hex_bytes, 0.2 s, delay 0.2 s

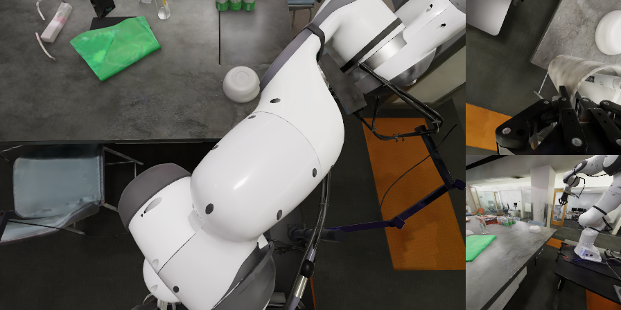R 273 561 368, -11 98 19, -46 -22 86, 10. Camera 903, 0 95 31, 100 0 0

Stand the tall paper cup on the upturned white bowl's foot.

83A8D18867F580F7E1FFF
